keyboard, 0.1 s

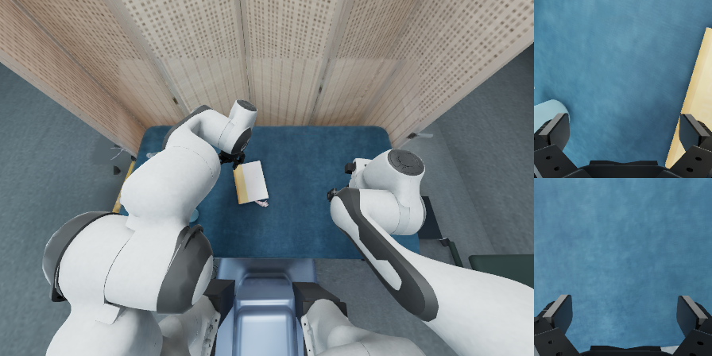R 278 654 170, 0 100 0, 99 0 -15, 80. L -194 733 343, -39 88 -26, 83 46 32, 85. Camera 870, 0 93 38, 100 0 0

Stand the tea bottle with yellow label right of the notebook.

R> x1 L> a33 s7 k1 q4 l2
